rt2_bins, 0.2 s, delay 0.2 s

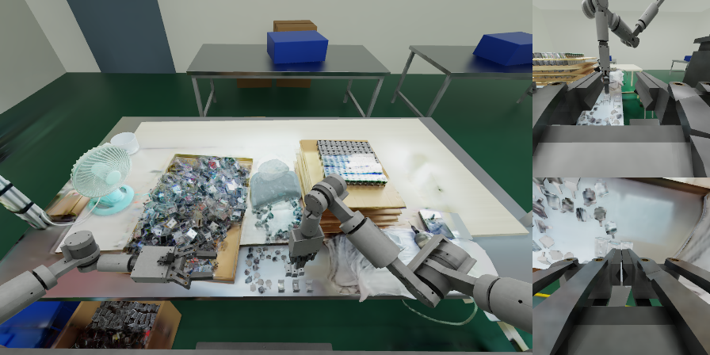R 465 -121 70, 1 0 -100, 20 -98 0, 2. L 392 154 210, -1 -100 -1, -100 1 0, 46. Base. Camera 105 2 851, 71 0 -71, 0 -100 1

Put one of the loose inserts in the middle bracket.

0 119 129 129 128 128 122 255 128 128 128 128 128 128 94 128 128 128
